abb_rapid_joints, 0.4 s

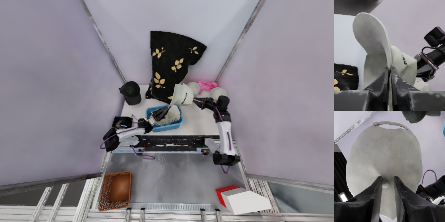R joints -5 52 61 -28 -48 108, 256 -173 379, 68 70 -23, -52 24 -82, 18. L joints -58 63 31 80 11 19, 156 22 432, 19 -66 73, -73 -59 -34, 3. Camera -166 17 955, 49 3 -87, 1 -100 -3
T_ROB_R: MoveAbsJ [-4.7,51.8,60.9,-28.4,-47.7,108.2], vmax, fine, tool0;
T_ROB_R: g_MoveTo 18.2;
T_ROB_L: MoveAbsJ [-58.4,62.9,30.8,79.8,11.0,19.0], vmax, fine, tool0;
T_ROB_L: g_MoveTo 2.9;

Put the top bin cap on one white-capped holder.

T_ROB_R: MoveAbsJ [-4.7,51.8,60.7,-28.4,-48.3,107.9], vmax, fine, tool0;
T_ROB_R: g_MoveTo 0.0;
T_ROB_L: MoveAbsJ [-58.4,63.0,30.8,79.9,11.0,19.0], vmax, fine, tool0;
T_ROB_L: g_MoveTo 31.7;
